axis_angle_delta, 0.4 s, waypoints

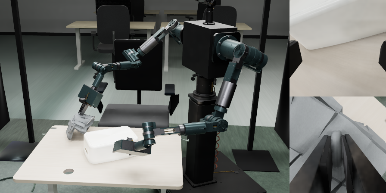R 705 -190 134, 54 12 -83, 36 -93 11, 9. L 590 268 94, 18 -82 -54, -94 2 -34, 80. Camera 994 1672 909, -32 -88 -34, -94 35 0

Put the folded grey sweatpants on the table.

right position: -4.3 -1.8 -6.8; rotation: 0.33 0.94 -0.05 10.5; gripper: 0.0
left gripper: 8.0
